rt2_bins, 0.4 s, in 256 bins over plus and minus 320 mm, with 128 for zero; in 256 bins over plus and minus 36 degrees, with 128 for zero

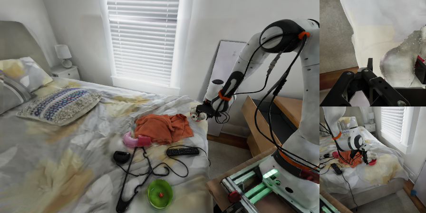R 533 -18 59, 17 -9 -98, 78 61 9, 66. Camera -52 661 691, 75 -37 -56, -41 -91 5

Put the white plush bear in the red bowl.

0 124 130 153 128 128 128 67
